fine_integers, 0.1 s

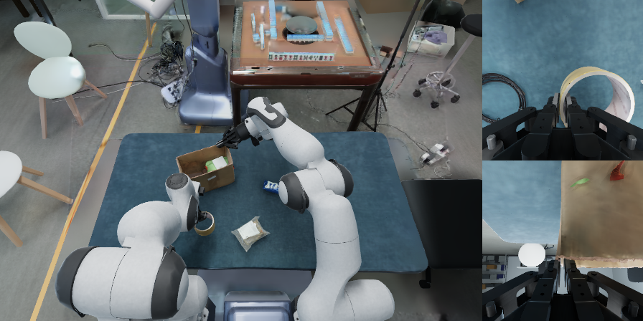R 671 148 163, -21 85 -48, -97 -22 2, 5. L 324 237 102, 0 0 -100, -14 -99 0, 7. Camera -101 7 1182, 56 4 -83, 3 -100 -2
67078,14761,16316,-17697,14255,10669,480,32355,23738,10212,-31333,2130,6,678

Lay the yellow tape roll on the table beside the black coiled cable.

67005,14765,16083,-17759,14313,10607,3487,32240,23927,8263,-31311,2140,58,0
